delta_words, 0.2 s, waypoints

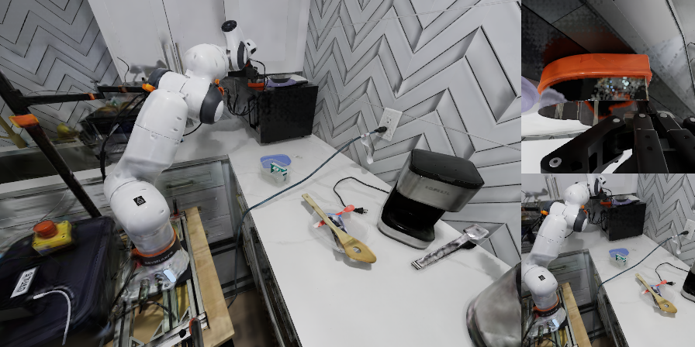R -69 145 1199, 18 67 73, -97 0 24, 3. Camera 515, -1 57 82, 100 2 0

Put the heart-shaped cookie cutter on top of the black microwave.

R left 2 away 9 tipaway 1 close 2
